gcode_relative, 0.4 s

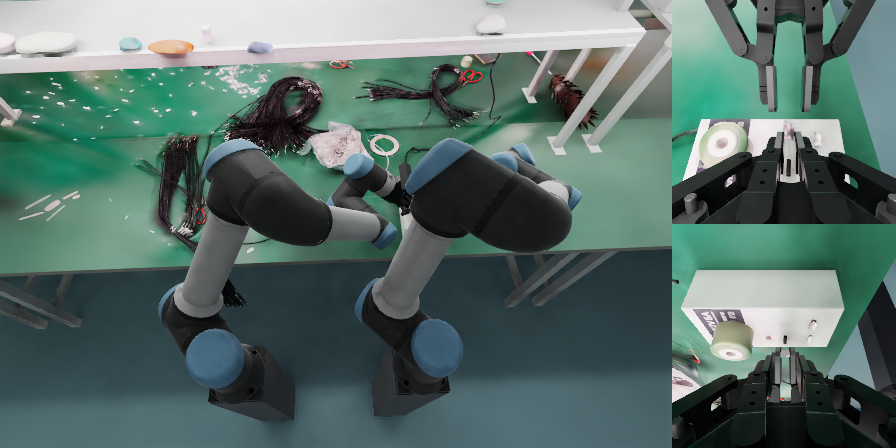R 466 -346 129, 3 71 -70, -100 4 0, 22. L 468 -299 104, -2 -70 -71, -100 3 0, 9. Camera -182 -23 1049, 53 -1 -85, -4 -100 -1

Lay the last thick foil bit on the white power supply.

T1 G91 G1 X0.3 Y5.0 Z-4.4 A0.0 B0.0 C0.0 S21.7
T2 G91 G1 X0.0 Y0.5 Z0.5 A0.0 B0.0 C0.0 S0.3
